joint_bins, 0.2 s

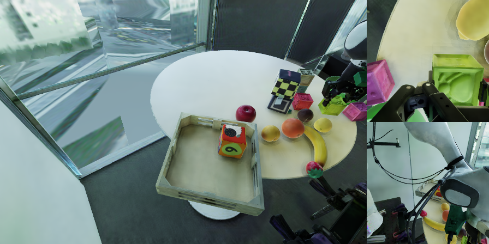R joints -8 21 -27 -129 19 146 -1, 438 -325 75, 2 -1 -100, 67 74 0, 50. Camera 315 448 518, 58 -38 -72, -55 -84 0

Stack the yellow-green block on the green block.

126 127 131 142 121 113 110 28
